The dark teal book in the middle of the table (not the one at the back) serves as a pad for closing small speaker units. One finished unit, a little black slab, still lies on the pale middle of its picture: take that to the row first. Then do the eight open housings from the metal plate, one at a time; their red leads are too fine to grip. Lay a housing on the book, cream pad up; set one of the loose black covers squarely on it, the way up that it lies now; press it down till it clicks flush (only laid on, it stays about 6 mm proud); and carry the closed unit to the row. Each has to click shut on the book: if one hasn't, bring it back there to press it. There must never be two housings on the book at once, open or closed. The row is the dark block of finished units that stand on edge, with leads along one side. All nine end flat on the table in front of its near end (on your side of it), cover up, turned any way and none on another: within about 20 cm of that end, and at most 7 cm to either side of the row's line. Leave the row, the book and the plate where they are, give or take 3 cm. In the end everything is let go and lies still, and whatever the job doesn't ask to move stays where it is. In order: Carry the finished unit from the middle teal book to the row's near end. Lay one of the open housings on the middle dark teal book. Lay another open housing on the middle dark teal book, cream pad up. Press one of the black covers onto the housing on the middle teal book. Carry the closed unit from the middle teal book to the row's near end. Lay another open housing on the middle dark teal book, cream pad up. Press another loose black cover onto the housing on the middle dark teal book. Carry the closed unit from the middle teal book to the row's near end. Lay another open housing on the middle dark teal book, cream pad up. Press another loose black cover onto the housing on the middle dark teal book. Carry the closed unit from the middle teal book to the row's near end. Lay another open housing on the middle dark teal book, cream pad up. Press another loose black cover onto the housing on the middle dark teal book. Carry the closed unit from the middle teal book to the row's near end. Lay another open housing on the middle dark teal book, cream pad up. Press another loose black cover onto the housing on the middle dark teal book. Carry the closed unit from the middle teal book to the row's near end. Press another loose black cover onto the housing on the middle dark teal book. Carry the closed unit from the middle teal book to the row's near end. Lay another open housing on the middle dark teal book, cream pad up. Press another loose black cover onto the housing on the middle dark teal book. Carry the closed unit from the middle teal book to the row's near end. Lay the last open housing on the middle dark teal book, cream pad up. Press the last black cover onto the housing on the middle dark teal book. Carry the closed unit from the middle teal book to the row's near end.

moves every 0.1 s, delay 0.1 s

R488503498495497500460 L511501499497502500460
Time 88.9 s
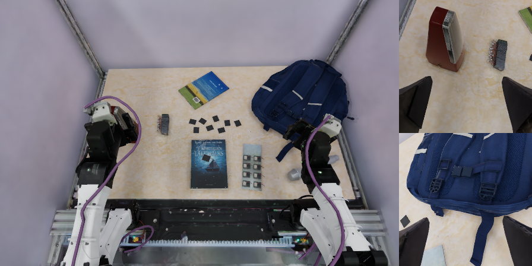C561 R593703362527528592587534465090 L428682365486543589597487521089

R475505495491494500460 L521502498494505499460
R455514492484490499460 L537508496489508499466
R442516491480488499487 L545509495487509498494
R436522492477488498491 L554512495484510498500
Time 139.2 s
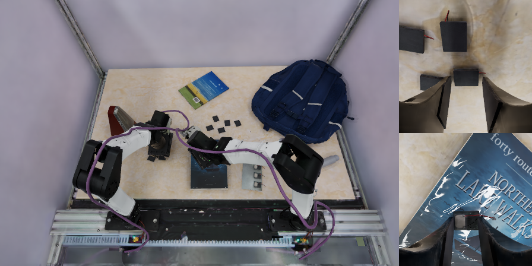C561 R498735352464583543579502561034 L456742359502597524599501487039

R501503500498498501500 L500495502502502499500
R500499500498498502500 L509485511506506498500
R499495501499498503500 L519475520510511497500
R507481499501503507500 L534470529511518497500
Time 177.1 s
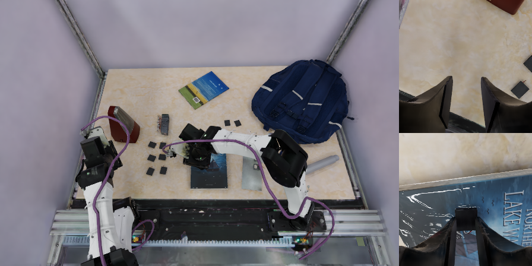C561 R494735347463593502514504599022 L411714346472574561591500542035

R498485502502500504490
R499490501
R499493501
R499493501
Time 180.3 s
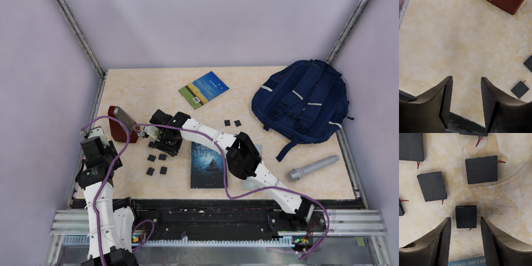C561 R465739366460591507528505596035 L411714346472574561591500542035

R506453502506506508500
R513446501507510510500
R514441505509513514500
R519454507509517514500
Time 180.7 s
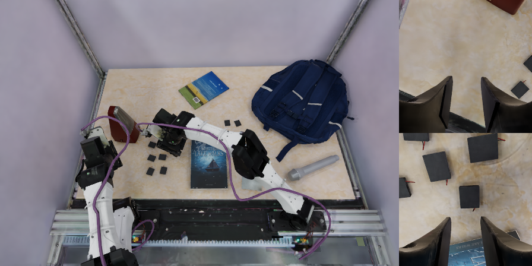C561 R469731363458590510532505595035 L411714346472574561591500542035

R527475507506520512500
R541492507504527510500
R551497507504532510500
R561495509505538512500
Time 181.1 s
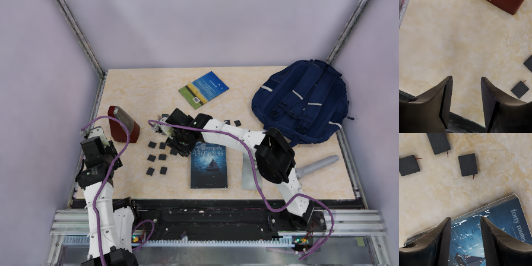C561 R481724358453586519546505588035 L411714346472574561591500542035

R564490510506542514500
R565490510507544515500
R567493509507546514500
R569498508507546512500
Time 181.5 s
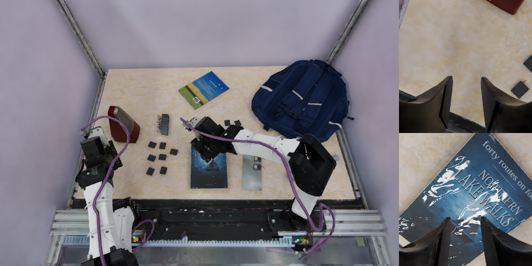C561 R504724353457582537574509567035 L411714346472574561591500542035

R571501507506546511500
R570505507506544509500
R569509506505543507500
R566516503503540502500
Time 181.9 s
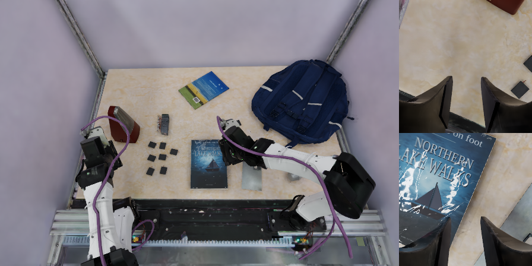C561 R527725349468577555593515533035 L411714346472574561591500542035

R564522501501537499500
R560527498498532495500
R558530496496529492500
R546526496496522492500
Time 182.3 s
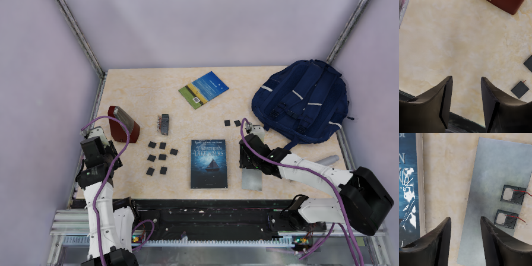C561 R544731346486578562599516502035 L411714346472574561591500542035

R536522495496517491500
R525514497497511493500
R518508500498508493500
R515507500498506494500
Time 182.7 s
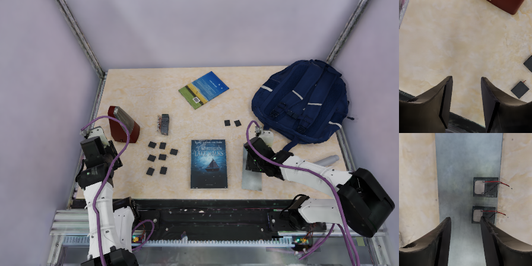C561 R551736344496580560598514488035 L411714346472574561591500542035

R514507500498505493500
R513507500499504494500
R513507500499504494500
R512506500499503494500
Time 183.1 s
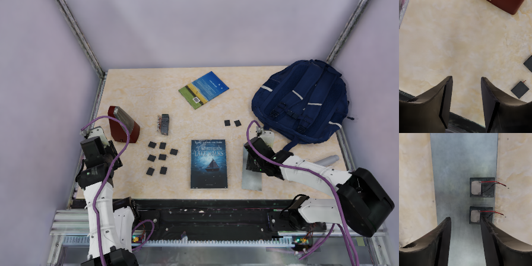C561 R552736344498580560598513486035 L411714346472574561591500542035

R509505499499502496500
R506503499499501497500
R502501500
hold
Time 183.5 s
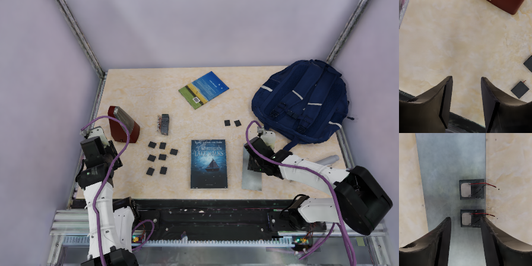C561 R555737344503580559598508484035 L411714346472574561591500542035

hold
hold
hold
R500500500500500500508
R501501500499500500508
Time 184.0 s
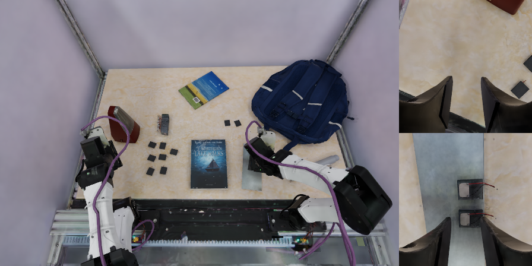C561 R555737344504581559598507483036 L411714346472574561591500542035

R502503499498500499506
R502506498
R502509496496499498500
R502510495496499497500
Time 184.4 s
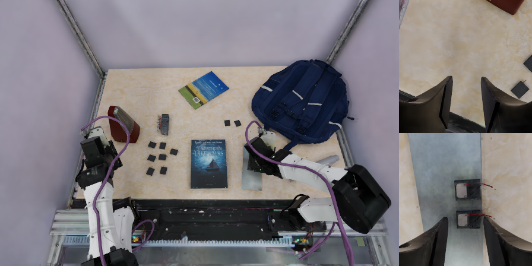C561 R556738344505581558598506483043 L411714346472574561591500542035

R502510495496499497500
R502509495496499498500
R501509496496499498475
R502509495496499498475
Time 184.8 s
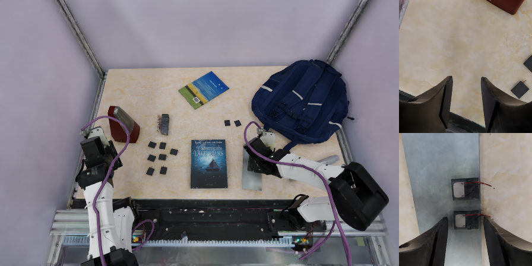C561 R556740343506582556598505482041 L411714346472574561591500542035

R500500500500500500481
R500500500500500500491
R500500500500500500491
R500500500500500500491
R487489504503500503490
R474479507507500506490
R455471509508500508490
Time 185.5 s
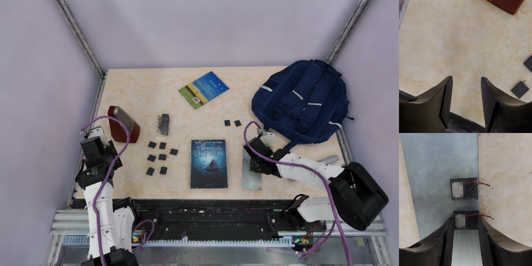C561 R556739343507582556598504482028 L411714346472574561591500542035

R437464513508499510490
R425466514506500509490
R424474510503502507490
R424484505500502503490
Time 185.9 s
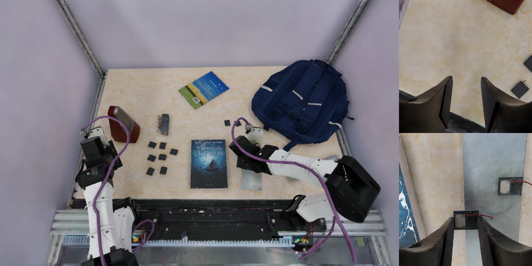C561 R539732346500579561598511485028 L411714346472574561591500542035

R425490502498502501490
R428492503
R431492502499502499490
R441495500499502498490
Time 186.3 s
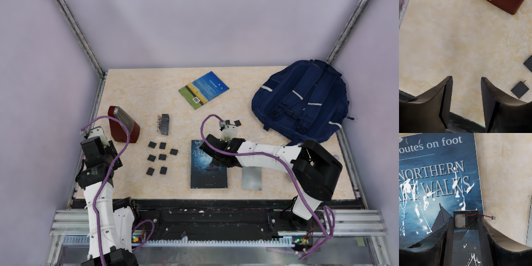C561 R516731348500581559598511485028 L411714346472574561591500542035

R447498499498502497490
R465502497498501496490
R478504496498501496490
R491506495499500496490
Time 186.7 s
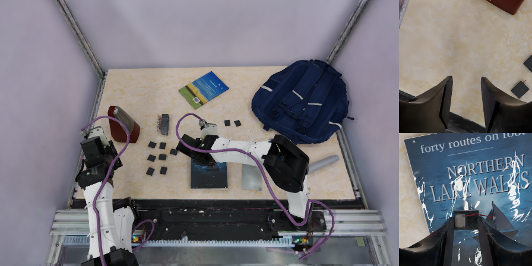C561 R500733350503582557598508484028 L411714346472574561591500542035

R496506495499500496490
R496506496500499497490
R495506496500499497490
R495507496499499497514
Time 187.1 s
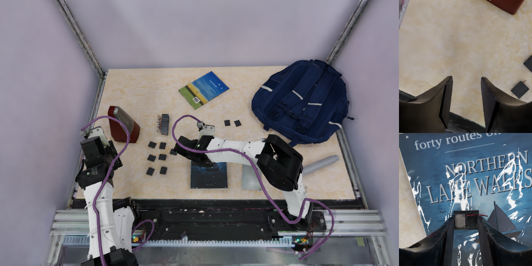C561 R500735349506583556598504483028 L411714346472574561591500542035

R496508495499499498512
R495505496499499499510
R493503496
R492498496500499502500
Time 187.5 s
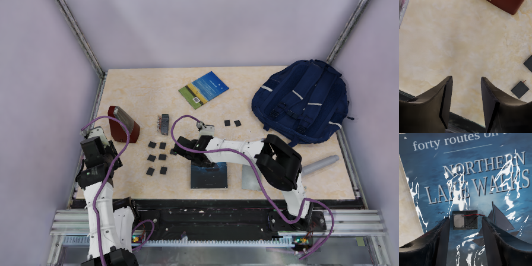C561 R501735349508582556599502483039 L411714346472574561591500542035

R491494497501499503500
R495486507500498505500
R499479518500497508500
R507478534498494508500
R515477548497492508500
R522481558495489507500
R523486561493486505500
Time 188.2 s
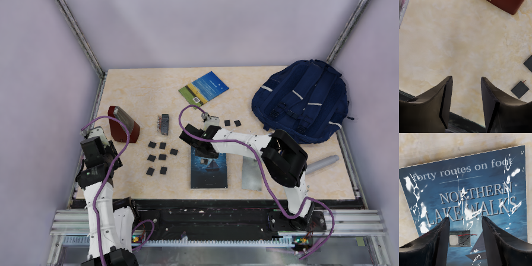C561 R506733360505584554598505482039 L411714346472574561591500542035

R522488563492483505500
R517486567492481505500
R516494565491480504500
R519502558489480501500
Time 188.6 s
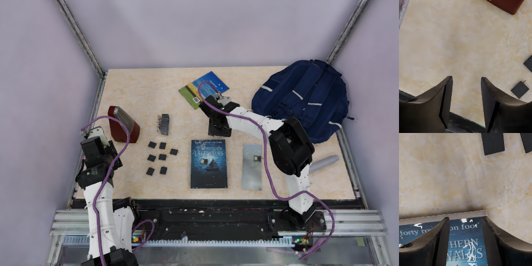C561 R518731381500588548599507487039 L411714346472574561591500542035

R518511545487481499500
R516515536486482498500
R509514521488484499500
R504511510490487500500
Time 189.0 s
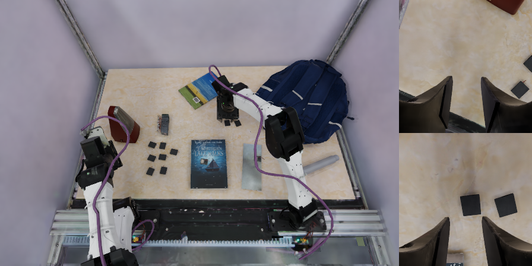C561 R528735399498592539600504496039 L411714346472574561591500542035

R498503499493489501500
R493495498496492502500
R492491500499494503500
R492491502500495504500
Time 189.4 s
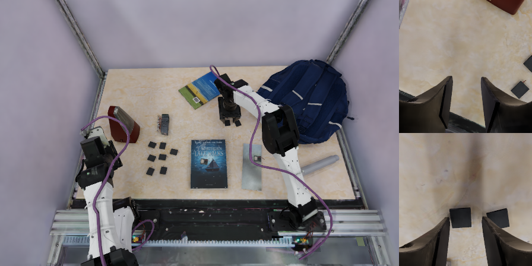C561 R530739400498595531600502502039 L411714346472574561591500542035

R492492502500496504500
R491493502500496504500
R492493502501497503500
R494495502501498502500
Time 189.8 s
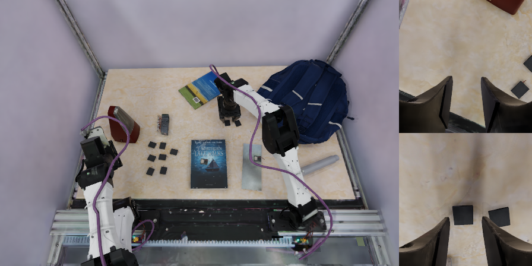C561 R529738400495595531600504505039 L411714346472574561591500542035

R497499500
R498499500
hold
hold
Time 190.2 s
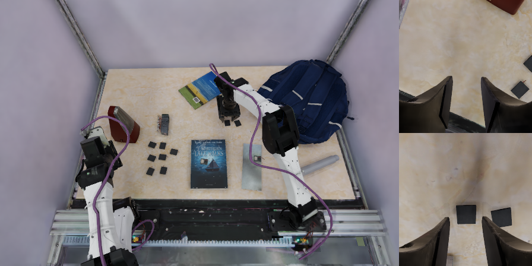C561 R528737400493595531600505506039 L411714346472574561591500542035

R499503499499500500500
R498508498498499499500
R499511497497499499500
R500515496497499498500
R501517494496500498500
R502518494496500497500
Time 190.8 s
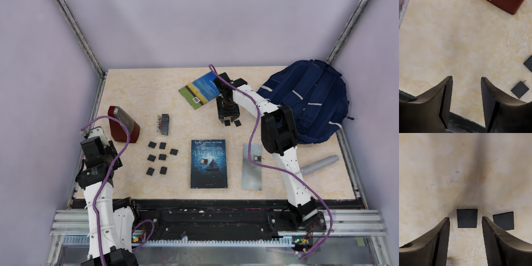C561 R528739400494595530600505507039 L411714346472574561591500542035

R501516494496500498473
R501514494497500498473
R501512495497500499480
R500510495498500499492
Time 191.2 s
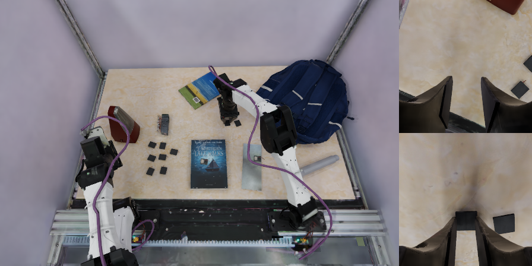C561 R528740400494596529600504507022 L411714346472574561591500542035

R500503496499500499491
R499496498500500500491
R492478491504493502490
R485459485508486504490
R476453468510475505490
R466448457511466506490
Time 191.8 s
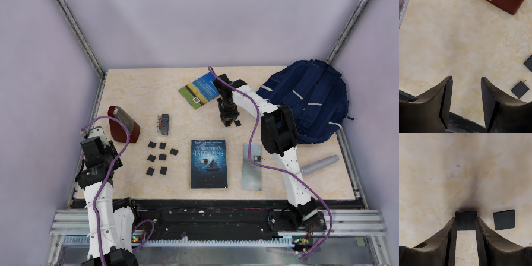C561 R528738397493596528599504513022 L411714346472574561591500542035

R458460447511457505490
R455475440509451503490
R456493433506448500490
R458500429504446499490
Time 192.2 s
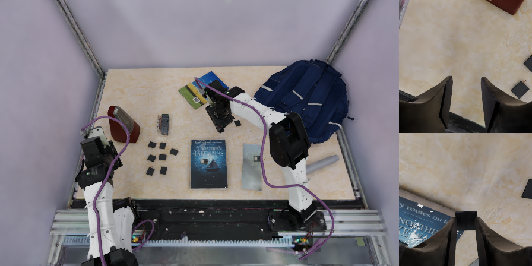C561 R516727382478593529586504550022 L411714346472574561591500542035

R460501431504447500490
R463499433503448501490
R468500441503453501490
R473502447502458500490
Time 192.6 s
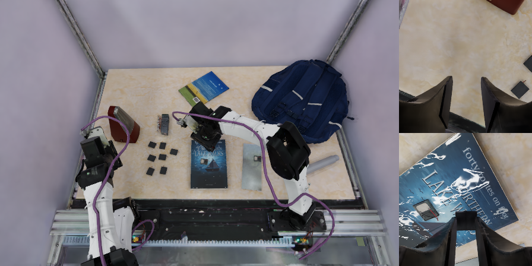C561 R503729362469594515550503587022 L411714346472574561591500542035

R482505461501469500490
R490507472500478500490
R497505484499488500490
R501505491499494500490
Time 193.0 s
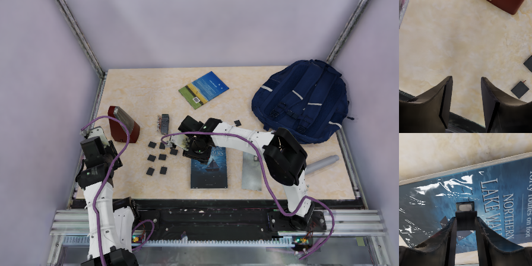C561 R496730352467594506521502598022 L411714346472574561591500542035

R502504492499497500490
R502504492
R502504492
R502504492
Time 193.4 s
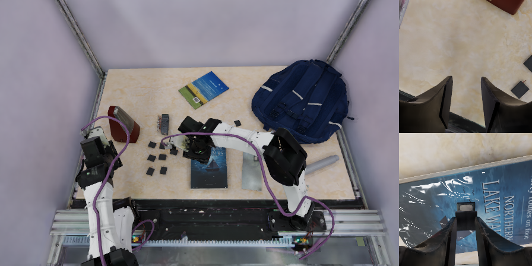C561 R496730351467594505518501598022 L411714346472574561591500542035

R501503493
R499500495
R498497498
R498496501
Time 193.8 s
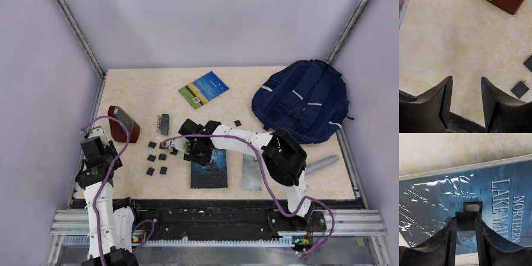C561 R496732349468595503517503598022 L411714346472574561591500542035

R499496501
R499495502
R500497501
hold
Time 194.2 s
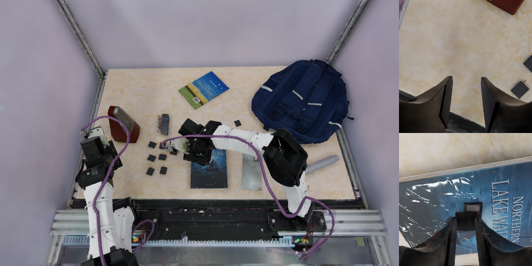C561 R496731349467594503517503599022 L411714346472574561591500542035

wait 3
R501501502
R502501505
R502501506
R502501508
R502501510
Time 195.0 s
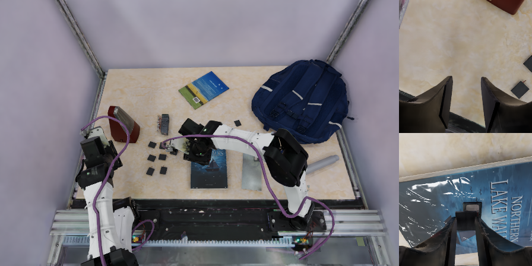C561 R496731349466594503517502599022 L411714346472574561591500542035

R502501511
R502501510
R502501509
R501500508
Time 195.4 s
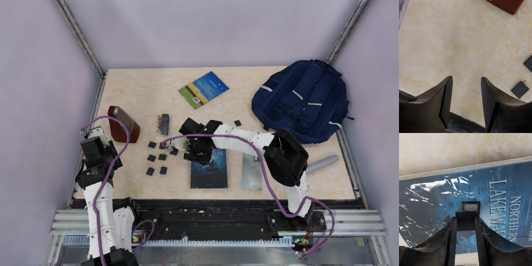C561 R496731350466594503516502599022 L411714346472574561591500542035

R500500507
R500501507
R500501507
R500500507
R499501505
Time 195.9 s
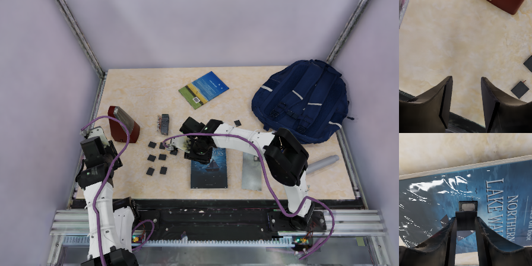C561 R496730351466594504516502599022 L411714346472574561591500542035

R500503501
R501505498
R502505497
R502502498
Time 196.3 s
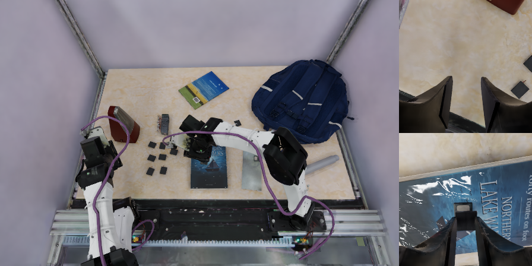C561 R496730352466594504517502599022 L411714346472574561591500542035

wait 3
R500501499
R500503498500499500490
R500506498499499499490
R501509498
R502512498498500497490
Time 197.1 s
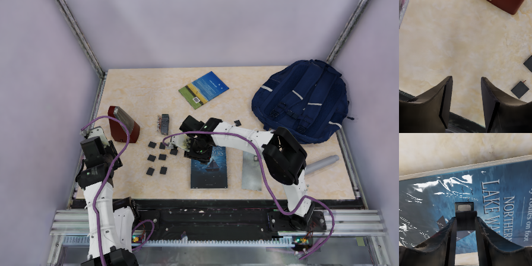C561 R497731352467594503517503599022 L411714346472574561591500542035

R502514498498500497490
R502514498498500497490
R502512498
R502511498499500497490
